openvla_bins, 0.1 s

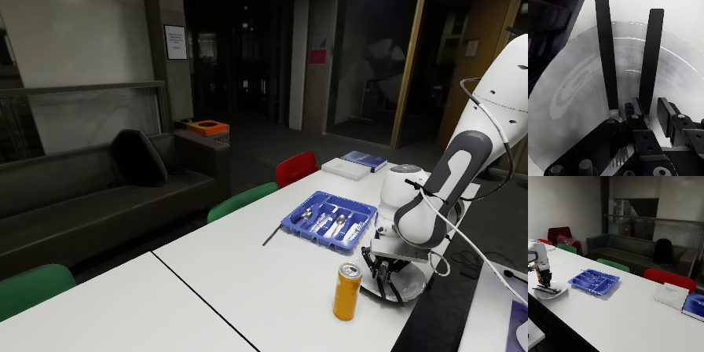R 340 292 820, 0 91 42, -97 -11 22, 21. Camera 634, 1 -92 -39

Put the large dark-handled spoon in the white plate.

128 128 128 128 128 128 85
